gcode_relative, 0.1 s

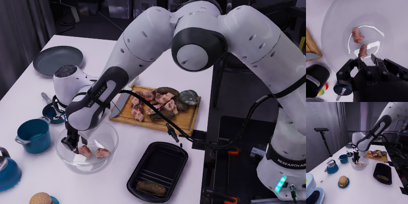R 681 -29 44, 2 -1 -100, 31 95 0, 47. Camera 260 712 970, 15 -74 -66, -98 -20 0

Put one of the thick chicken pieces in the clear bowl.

G91 G1 X-4.4 Y-7.0 Z20.5 A0.2 B0.0 C-1.0 S77.3
